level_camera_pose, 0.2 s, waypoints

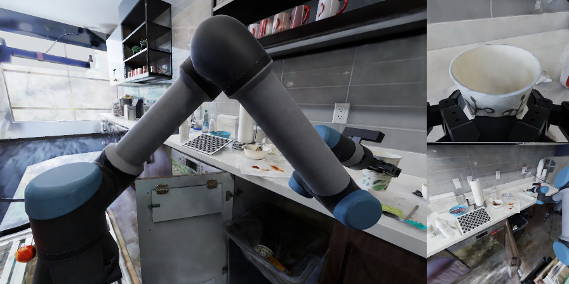R 533 187 522, 89 37 27, 29 0 -96, 73. Camera 294, 1 22 98, 100 -3 0
R633547381589537527529500404073

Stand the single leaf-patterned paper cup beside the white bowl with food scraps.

R613547392583537542545500411073
